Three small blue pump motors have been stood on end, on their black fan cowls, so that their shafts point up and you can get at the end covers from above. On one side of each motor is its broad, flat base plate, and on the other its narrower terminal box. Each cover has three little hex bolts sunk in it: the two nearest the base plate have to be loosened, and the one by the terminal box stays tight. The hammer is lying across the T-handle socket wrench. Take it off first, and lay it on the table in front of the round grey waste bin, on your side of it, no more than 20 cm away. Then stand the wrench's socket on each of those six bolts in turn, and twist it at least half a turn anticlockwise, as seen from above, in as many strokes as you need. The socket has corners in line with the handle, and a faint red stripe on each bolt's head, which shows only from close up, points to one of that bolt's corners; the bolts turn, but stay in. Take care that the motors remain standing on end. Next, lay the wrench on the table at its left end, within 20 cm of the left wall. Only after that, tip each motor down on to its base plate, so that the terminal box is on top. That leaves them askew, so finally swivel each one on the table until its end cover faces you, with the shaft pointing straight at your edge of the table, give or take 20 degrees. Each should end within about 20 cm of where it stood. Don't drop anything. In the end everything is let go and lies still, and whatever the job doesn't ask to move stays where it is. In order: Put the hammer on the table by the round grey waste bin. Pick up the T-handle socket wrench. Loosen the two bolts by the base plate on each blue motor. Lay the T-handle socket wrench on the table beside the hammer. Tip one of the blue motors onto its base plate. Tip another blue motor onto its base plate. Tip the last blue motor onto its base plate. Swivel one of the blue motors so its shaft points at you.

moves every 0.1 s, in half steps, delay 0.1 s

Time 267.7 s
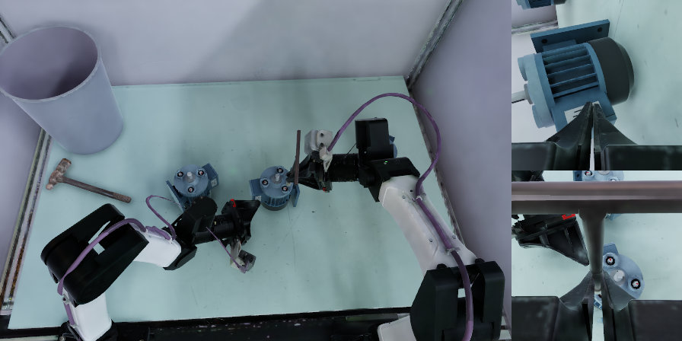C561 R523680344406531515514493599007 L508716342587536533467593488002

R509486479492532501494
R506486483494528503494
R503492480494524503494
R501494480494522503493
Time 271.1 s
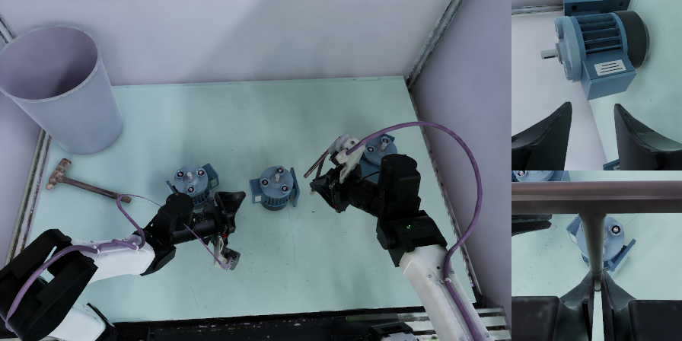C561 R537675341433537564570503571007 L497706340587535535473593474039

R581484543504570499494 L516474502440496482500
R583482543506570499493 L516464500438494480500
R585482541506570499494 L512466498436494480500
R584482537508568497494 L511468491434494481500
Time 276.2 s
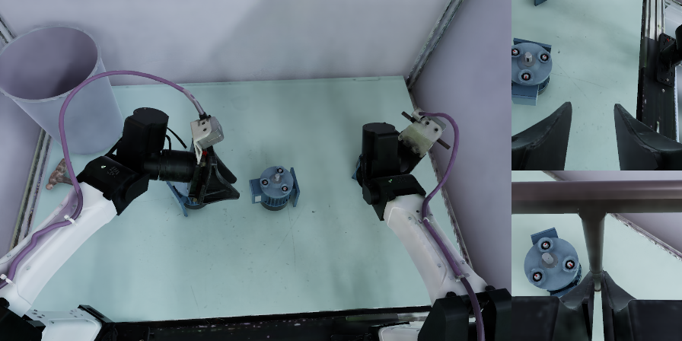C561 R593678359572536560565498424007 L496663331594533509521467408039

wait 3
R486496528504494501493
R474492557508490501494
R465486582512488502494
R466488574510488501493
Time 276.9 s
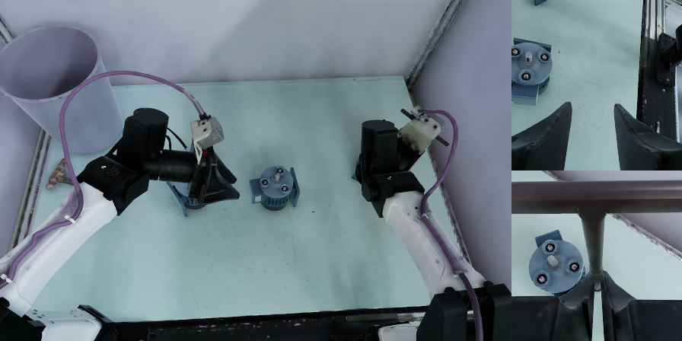C561 R591678364571535561566499425007 L496663331594533509521468408039

R462488576514486502494
R460484577520484503493
R462484576520486503494
R463502564518486500493
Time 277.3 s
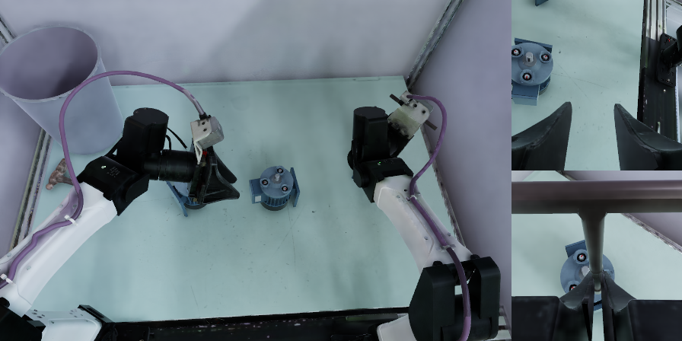C561 R587678374567532567570504428007 L496663331594533510521468408039

R469518550514486500493
R477516533510490499494
R483530520502492498493
R489544509494494497493
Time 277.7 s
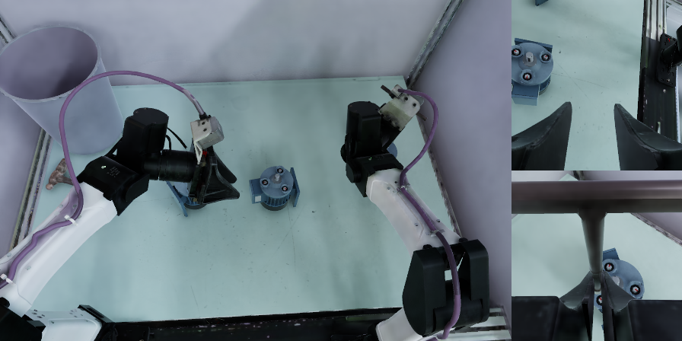C561 R584678380564528571572509431007 L496663331594533510521468408039

R490546503492494497493
R492552499488494496494
R493552495486494496493
R493550495486494496494
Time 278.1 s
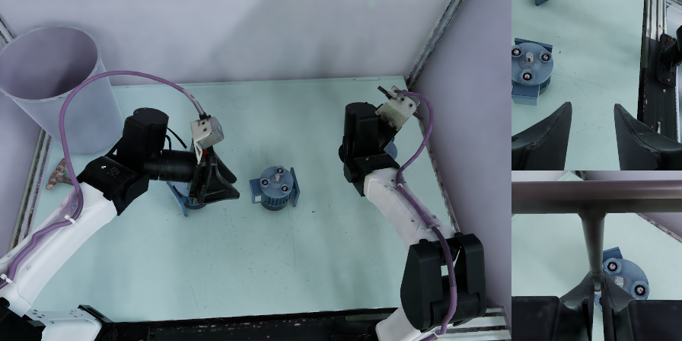C561 R583681381564529571572507431007 L496663331594533510521468408039

R493546493488494496494
R493548493488496496494
R495550493486496496493
R495552493486496496493
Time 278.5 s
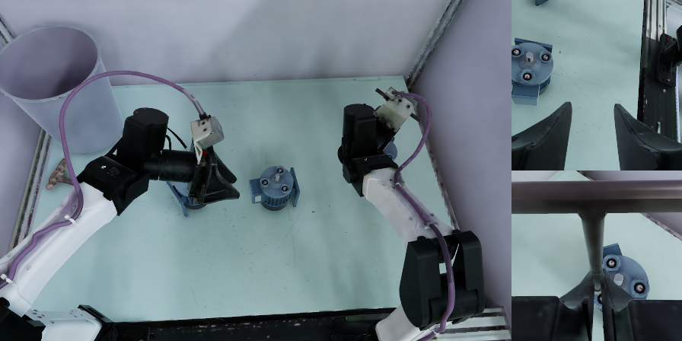C561 R583683381564531571573505432007 L496663331594533510521468408039

R495550493486496496494
R495542491488496496493
R495536491490496497494
R495534491490496497493
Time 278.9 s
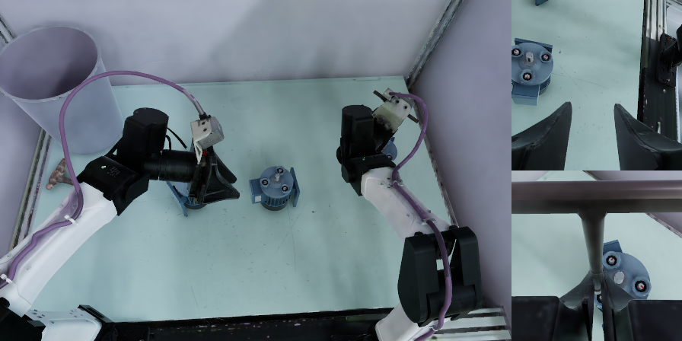C561 R583685381564532570573504432007 L496663331594533510521468408039

R495534491490496497493
R495534491490496497493
R495530491492496499494
R496518497
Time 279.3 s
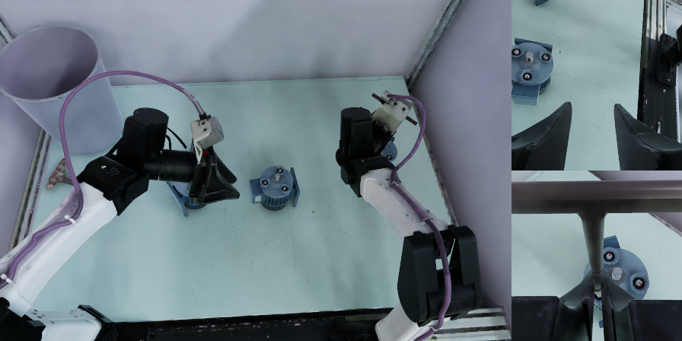C561 R583689380564534569574500432007 L496663331594533510521468408039

R498504500
R500496502
R500494502
R500496502
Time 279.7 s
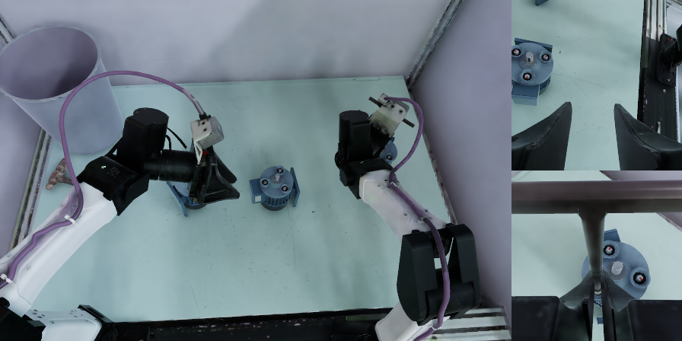C561 R582690380563534570574500433007 L496663331594533510521468408039

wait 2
R504498499
R508500499
R508500499
R506500497
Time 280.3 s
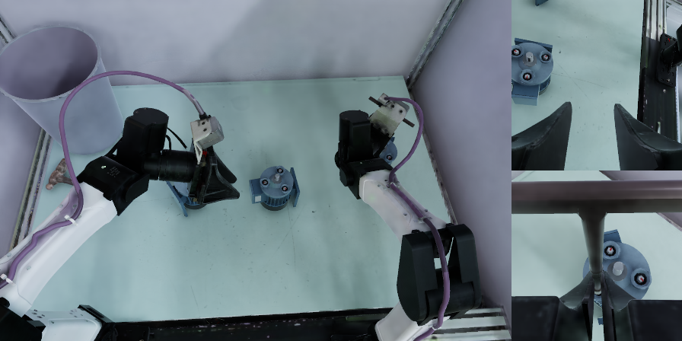C561 R582690380562534570575501433007 L496663331594533510521468408039

R504498499
R504498499
R504496499
R504498499
R504498499
R504498499
R504496499
R504496499
R504496499
R504496499
R504496499
R502494498
R502494498
R502494500
R502494500
R502496500
R500496500
R500496500
R500494500
R500496500
R500496500
R500496500
R500496500
hold
